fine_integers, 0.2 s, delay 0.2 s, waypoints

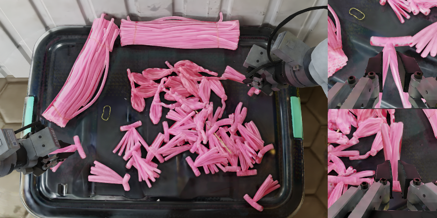R 497 -146 89, 22 41 -88, 88 -47 0, 11. L 335 264 71, 26 -56 -79, -91 -42 0, 20. Camera 95 48 1150, 30 0 -95, -1 -100 0
49743,-14610,8912,-24252,-14580,-6025,1131,33529,26376,7073,22624,-14400,7812,1984

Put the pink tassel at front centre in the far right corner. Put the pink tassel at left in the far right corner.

54738,-15637,6912,-25666,-12676,-6420,0,33628,26460,7020,22587,-14460,7849,0
